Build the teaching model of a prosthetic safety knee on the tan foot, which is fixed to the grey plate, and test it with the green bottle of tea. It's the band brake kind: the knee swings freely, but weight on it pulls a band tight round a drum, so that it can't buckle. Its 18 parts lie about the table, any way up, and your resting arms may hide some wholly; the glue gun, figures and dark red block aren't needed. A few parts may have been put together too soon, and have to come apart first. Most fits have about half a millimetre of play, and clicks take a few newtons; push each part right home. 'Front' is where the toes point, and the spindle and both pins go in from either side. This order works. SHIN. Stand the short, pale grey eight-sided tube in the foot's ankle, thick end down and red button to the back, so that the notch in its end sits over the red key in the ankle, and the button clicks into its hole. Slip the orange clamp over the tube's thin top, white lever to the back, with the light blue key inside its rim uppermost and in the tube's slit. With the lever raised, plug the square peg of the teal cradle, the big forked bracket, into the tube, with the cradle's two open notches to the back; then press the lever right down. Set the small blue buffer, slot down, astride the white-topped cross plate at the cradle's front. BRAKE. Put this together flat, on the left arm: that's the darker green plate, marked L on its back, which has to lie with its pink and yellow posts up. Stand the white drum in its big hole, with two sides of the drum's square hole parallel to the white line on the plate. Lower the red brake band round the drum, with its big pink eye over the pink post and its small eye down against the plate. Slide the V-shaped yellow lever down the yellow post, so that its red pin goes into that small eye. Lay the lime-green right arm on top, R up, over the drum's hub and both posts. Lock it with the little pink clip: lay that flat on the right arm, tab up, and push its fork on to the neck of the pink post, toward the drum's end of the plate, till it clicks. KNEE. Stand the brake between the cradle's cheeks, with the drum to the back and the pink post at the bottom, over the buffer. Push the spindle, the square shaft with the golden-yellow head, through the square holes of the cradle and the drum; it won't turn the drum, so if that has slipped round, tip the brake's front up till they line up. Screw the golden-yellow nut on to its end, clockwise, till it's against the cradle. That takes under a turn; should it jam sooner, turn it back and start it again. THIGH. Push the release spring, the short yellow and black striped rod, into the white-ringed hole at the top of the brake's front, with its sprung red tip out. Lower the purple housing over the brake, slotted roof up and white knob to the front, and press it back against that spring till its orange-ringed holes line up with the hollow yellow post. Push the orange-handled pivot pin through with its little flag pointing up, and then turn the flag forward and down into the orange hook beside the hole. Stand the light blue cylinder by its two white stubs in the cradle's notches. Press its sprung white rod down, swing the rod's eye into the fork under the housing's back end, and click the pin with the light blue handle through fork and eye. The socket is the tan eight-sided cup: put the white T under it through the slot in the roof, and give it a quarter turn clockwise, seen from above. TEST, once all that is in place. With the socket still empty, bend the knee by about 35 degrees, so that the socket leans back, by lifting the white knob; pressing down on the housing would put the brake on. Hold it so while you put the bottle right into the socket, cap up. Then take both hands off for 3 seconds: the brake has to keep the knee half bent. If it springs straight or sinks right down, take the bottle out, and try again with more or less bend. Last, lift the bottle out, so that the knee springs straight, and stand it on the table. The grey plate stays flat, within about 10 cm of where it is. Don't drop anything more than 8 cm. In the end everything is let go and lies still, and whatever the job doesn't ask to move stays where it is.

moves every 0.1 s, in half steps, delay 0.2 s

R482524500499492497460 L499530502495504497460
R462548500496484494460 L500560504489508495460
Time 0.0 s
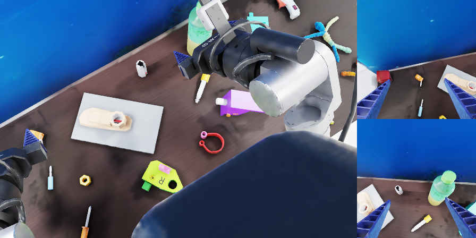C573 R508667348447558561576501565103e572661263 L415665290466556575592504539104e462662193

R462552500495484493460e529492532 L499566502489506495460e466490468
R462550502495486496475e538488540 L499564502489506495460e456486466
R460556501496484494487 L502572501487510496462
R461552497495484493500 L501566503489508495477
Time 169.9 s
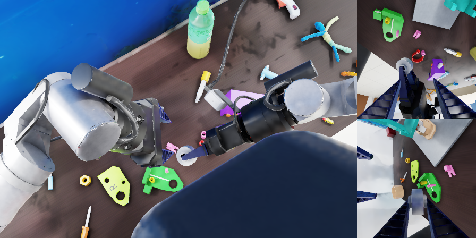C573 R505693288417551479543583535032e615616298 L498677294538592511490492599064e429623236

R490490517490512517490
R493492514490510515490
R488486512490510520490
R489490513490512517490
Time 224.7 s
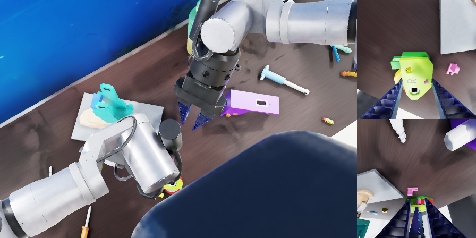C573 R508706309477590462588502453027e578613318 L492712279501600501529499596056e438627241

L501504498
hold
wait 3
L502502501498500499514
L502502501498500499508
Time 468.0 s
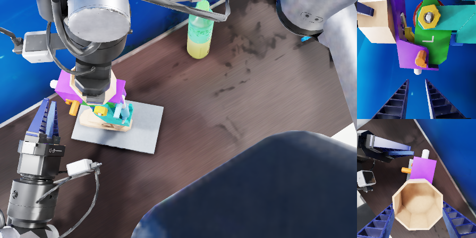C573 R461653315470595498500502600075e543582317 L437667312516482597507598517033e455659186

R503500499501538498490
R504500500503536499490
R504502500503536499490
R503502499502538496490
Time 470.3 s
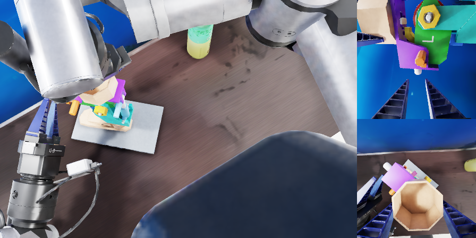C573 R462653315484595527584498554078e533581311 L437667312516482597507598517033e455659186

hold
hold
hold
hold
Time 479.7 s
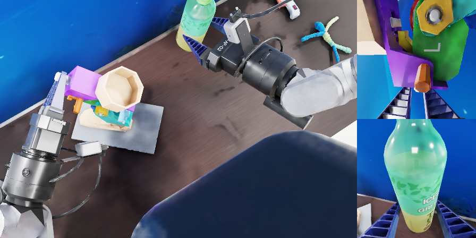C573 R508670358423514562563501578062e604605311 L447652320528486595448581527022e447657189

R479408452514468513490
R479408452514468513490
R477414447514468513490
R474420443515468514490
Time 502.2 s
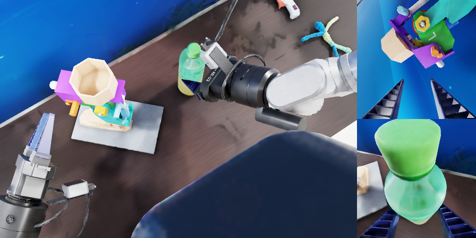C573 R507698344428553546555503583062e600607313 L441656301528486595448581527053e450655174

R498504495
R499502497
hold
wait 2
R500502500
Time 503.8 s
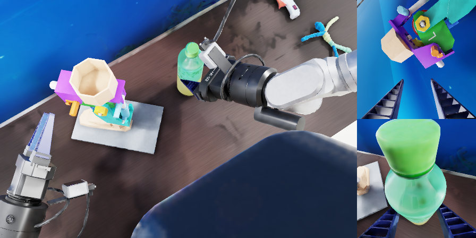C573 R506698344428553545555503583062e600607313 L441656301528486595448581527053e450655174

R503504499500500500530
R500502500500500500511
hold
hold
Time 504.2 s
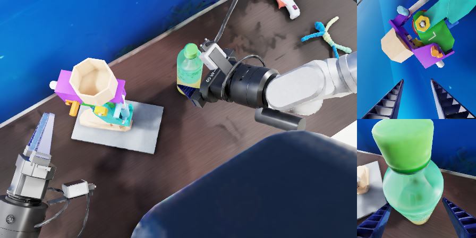C573 R507699344428552545555503584094e600608313 L441656301528486595448581527053e450655174

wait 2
R519488489
R537474478
R549470472
R546470469
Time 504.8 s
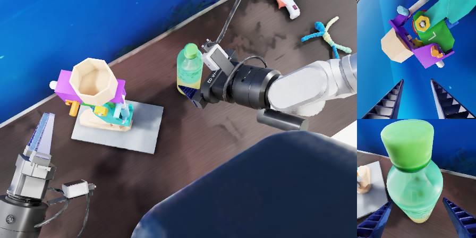C573 R509697342427552545555503584095e602606312 L441656301528486595448581527053e450655174

R547470467
R546470469
R529484481
R511496492
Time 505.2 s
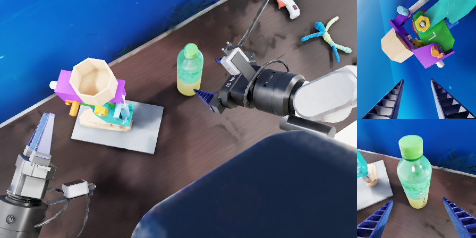C573 R518690337427552546555503584095e609599308 L441656301528486595448581527053e450655174

hold
hold
hold
hold
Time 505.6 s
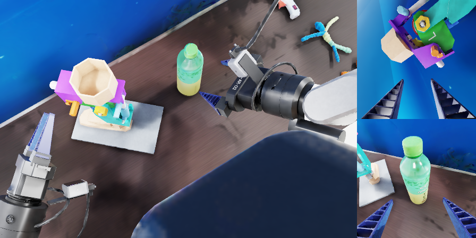C573 R520689335427552545555503584095e612597307 L441656301528486595448581527053e450655174

hold
hold
hold
hold
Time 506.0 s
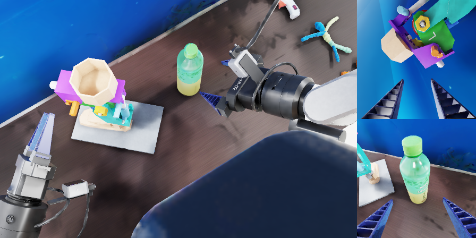C573 R520689335428552545555503584095e612597307 L441656301528486595448581527053e450655174

hold
hold
hold
hold
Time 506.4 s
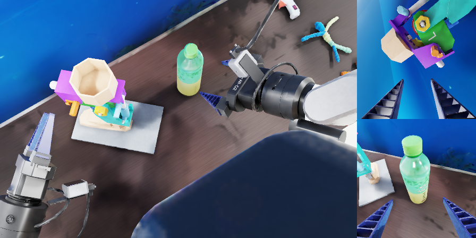C573 R520689335428552545555503584095e612597307 L441656301528486595448581527053e450655174

hold
hold
hold
hold
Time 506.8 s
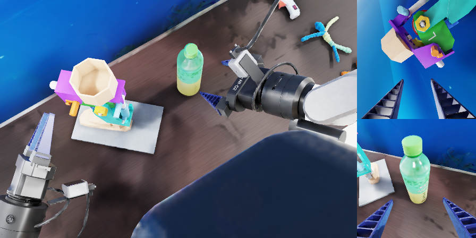C573 R520689335428552545555503584095e612597307 L441656301528486595448581527053e450655174

done
